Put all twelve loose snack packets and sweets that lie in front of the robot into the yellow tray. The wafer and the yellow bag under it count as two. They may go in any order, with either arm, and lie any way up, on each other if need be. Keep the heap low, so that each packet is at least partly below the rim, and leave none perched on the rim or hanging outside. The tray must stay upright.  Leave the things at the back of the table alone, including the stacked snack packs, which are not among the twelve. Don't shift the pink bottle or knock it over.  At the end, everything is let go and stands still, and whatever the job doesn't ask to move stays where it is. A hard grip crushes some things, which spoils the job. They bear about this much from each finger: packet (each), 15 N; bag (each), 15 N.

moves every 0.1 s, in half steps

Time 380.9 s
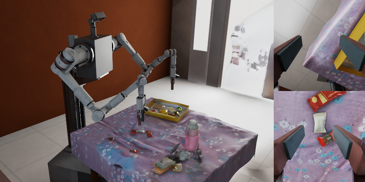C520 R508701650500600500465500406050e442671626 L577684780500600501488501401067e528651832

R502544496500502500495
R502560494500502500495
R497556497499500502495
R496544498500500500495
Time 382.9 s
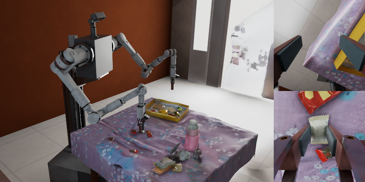C520 R508716649500600500464500407028e436675626 L577684780500600501488501401067e528651832

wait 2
R500482500
R500464500
R510438522
R517418542501496498500
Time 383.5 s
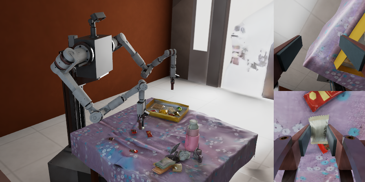C520 R509707651499600500464499407028e440672628 L577684780500600501488501401067e528651832

R536432585502490494500
R546456617504490495500
R547476635506486496500
R549486636505484493500
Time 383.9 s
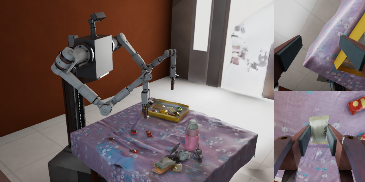C520 R518698675503600504473504404028e451666641 L577684780500600501488501401067e528651832

R545492634504486495500
R546494637506484496500
R545498634506484496500
R545500634504486495500
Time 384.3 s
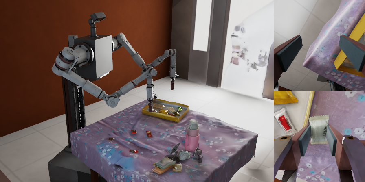C520 R528698704506600508483509402028e458658656 L577684780500600501488501401067e528651832

R540508617503490497500e535452545
R533516601503492499500e547446511
R525532565
R516546533499496497500
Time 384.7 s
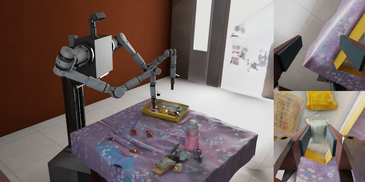C520 R535703723507599510489511401028e465649661 L577684780500600501488501401067e528651832

R507542514
R499530502
R500514500
R500504500
